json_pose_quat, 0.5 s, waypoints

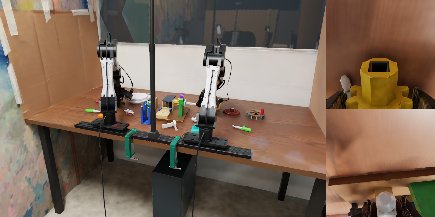R 379 -141 73, -6 55 -83, -100 -3 6, 20. L 343 388 25, 30 6 -95, -94 -14 -31, 56. Camera -982 -405 575, 88 32 -36, 34 -94 0
{"right": {"position": [0.379, -0.141, 0.073], "rotation": [0.182, -0.681, 0.673, 0.225], "gripper": 0.020}, "left": {"position": [0.343, 0.388, 0.025], "rotation": [0.124, -0.750, 0.643, -0.096], "gripper": 0.056}}

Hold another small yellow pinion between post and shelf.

{"right": {"rotation": [0.183, -0.681, 0.672, 0.226], "gripper": 0.000}, "left": {"position": [0.346, 0.383, 0.022], "rotation": [0.120, -0.753, 0.640, -0.096], "gripper": 0.041}}
